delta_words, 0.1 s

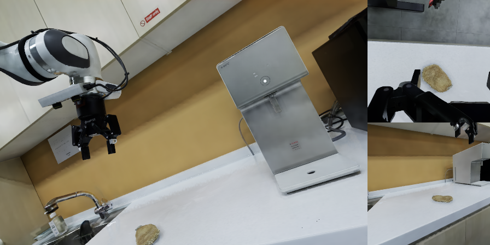R -242 -35 503, -25 97 -8, -92 -21 32, 88. Camera 271, 2 -3 100, 90 45 0

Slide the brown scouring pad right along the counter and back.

R left 6 down 41 away 33 tipaway 1 ccw 8 tipright 3
